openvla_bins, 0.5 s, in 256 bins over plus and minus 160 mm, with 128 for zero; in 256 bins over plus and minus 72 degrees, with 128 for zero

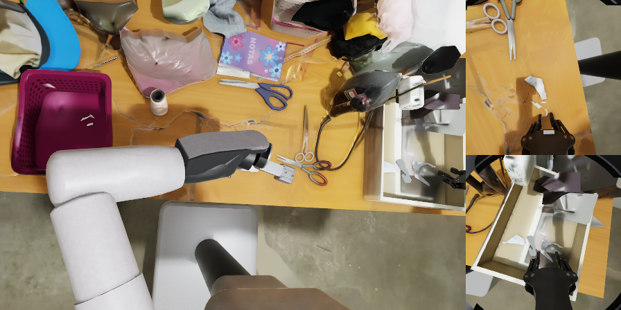R 679 57 897, -21 -37 91, 97 -17 16, 40. L -19 26 865, -22 12 97, -29 94 -18, 22. Camera 862, 22 -12 -97

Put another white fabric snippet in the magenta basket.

128 128 128 128 128 128 141 127 129 133 128 128 128 80
